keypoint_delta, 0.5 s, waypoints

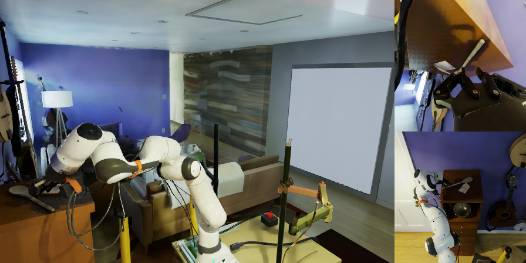R -547 413 827, -67 70 25, -35 0 -94, 39. Camera 1071, 0 23 97, 100 0 0

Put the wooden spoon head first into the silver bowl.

R502538498497501494502500505
